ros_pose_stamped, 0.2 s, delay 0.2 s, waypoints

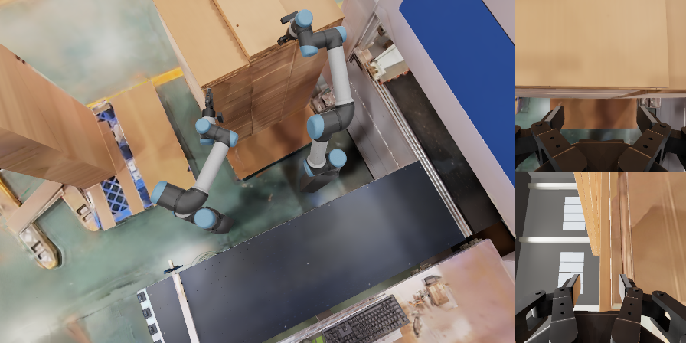R -615 -119 436, -90 44 0, 0 1 -100, 45. L -667 385 553, -34 -2 -94, -6 100 0, 85. Camera 196 -194 1941, -18 8 -98, 42 91 0
right_pose: {position: {x: -0.6145, y: -0.1191, z: 0.4360}, orientation: {x: -0.600, y: -0.376, z: 0.371, w: 0.601}}
right_gripper: {position: 0.0450}
left_pose: {position: {x: -0.6671, y: 0.3852, z: 0.5530}, orientation: {x: 0.030, y: -0.984, z: 0.006, w: 0.173}}
left_gripper: {position: 0.0847}

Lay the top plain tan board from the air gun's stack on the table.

right_pose: {position: {x: -0.6239, y: -0.1131, z: 0.4376}, orientation: {x: -0.633, y: -0.396, z: 0.350, w: 0.565}}
right_gripper: {position: 0.0049}
left_pose: {position: {x: -0.6672, y: 0.3847, z: 0.5535}, orientation: {x: 0.029, y: -0.985, z: 0.006, w: 0.173}}
left_gripper: {position: 0.0849}
